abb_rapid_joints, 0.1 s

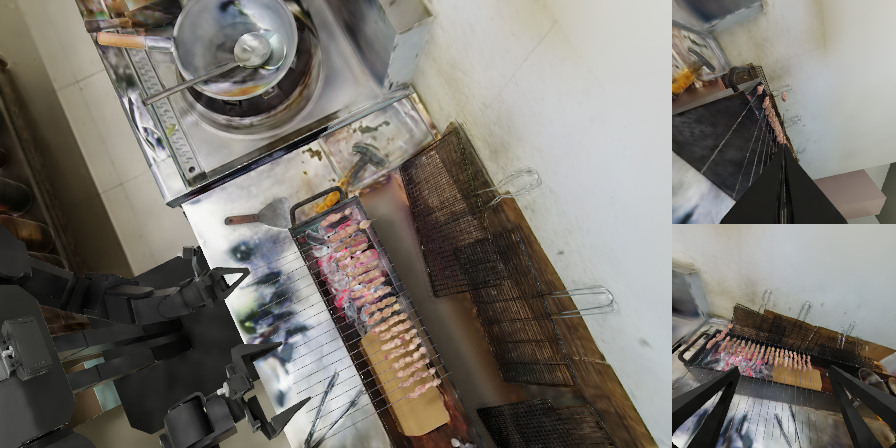R joints -91 55 83 -137 -35 -65 80, 428 -226 534, 94 -2 -33, 8 -95 29, 99. L joints -2 11 -38 121 56 41 14, 394 -9 315, 100 -7 2, -4 -31 95, 1. Camera 561 -148 1289, 7 15 -99, 89 -45 -1
T_ROB_R: MoveAbsJ [-91.0,54.5,82.8,-137.3,-34.6,-64.9,80.5], vmax, fine, tool0;
T_ROB_R: g_MoveTo 99.3;
T_ROB_L: MoveAbsJ [-1.7,11.5,-38.0,120.9,55.6,41.2,14.0], vmax, fine, tool0;
T_ROB_L: g_MoveTo 0.9;

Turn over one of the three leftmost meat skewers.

T_ROB_L: MoveAbsJ [-2.5,11.9,-37.7,121.8,59.6,42.0,17.9], vmax, fine, tool0;
T_ROB_L: g_MoveTo 0.0;
